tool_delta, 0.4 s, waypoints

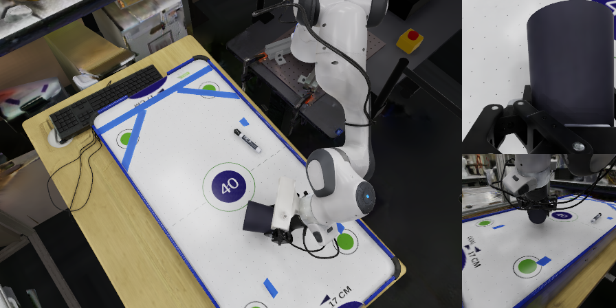R 112 1062 326, -54 84 10, 21 2 98, 78. Camera 1210, 0 89 46, 100 0 0

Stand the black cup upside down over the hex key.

R565540477494440511460
